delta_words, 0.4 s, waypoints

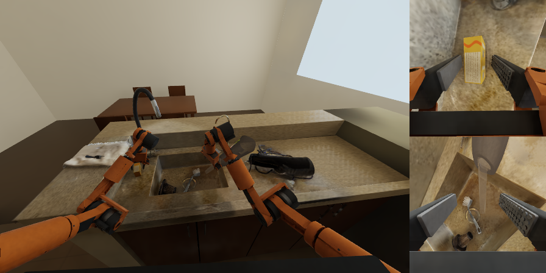R 33 561 557, 5 87 49, 64 34 -68, 72. L -414 613 567, -36 91 22, 90 27 35, 53. Base. Camera 792, 0 56 83, 100 1 0

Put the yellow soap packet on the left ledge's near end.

R right 0 tipaway 0 L left 5 down 10 away 2 tipaway 0 close 6 B500500500
